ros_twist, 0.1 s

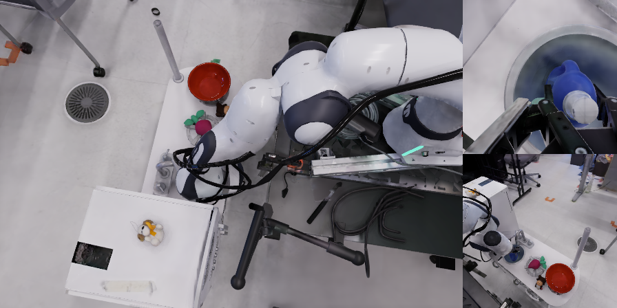R 561 191 13, 24 23 -94, 67 -74 -1, 42. Camera 396 396 1221, 6 -26 -96, -98 -21 0

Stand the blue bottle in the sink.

twist: {linear: {x: -0.003, y: 0.001, z: -0.005}, angular: {x: 0.00, y: 0.00, z: 0.00}}
gripper: {position: 0.002}
